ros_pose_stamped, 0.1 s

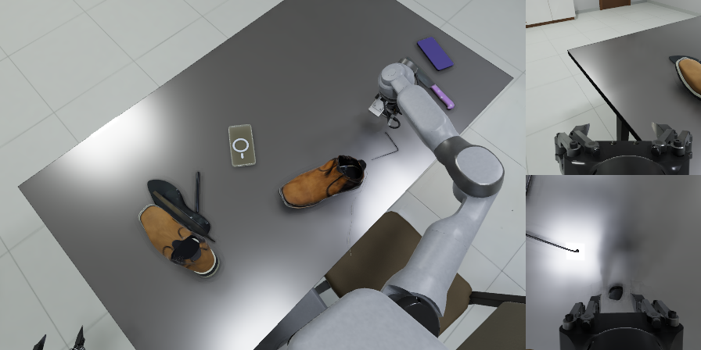R 493 -732 20, 10 -36 -93, 97 26 0, 41. L 416 455 132, 75 -30 -59, -36 -93 0, 88. Camera 146 36 1104, 33 -22 -92, -56 -83 0
right_pose: {position: {x: 0.4931, y: -0.7320, z: 0.0195}, orientation: {x: 0.597, y: 0.779, z: -0.116, w: 0.152}}
right_gripper: {position: 0.0411}
left_pose: {position: {x: 0.4159, y: 0.4553, z: 0.1319}, orientation: {x: 0.876, y: -0.164, z: 0.445, w: 0.086}}
left_gripper: {position: 0.0878}

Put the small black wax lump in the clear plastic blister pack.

right_pose: {position: {x: 0.4922, y: -0.7319, z: 0.0142}, orientation: {x: 0.596, y: 0.780, z: -0.116, w: 0.151}}
right_gripper: {position: 0.0000}
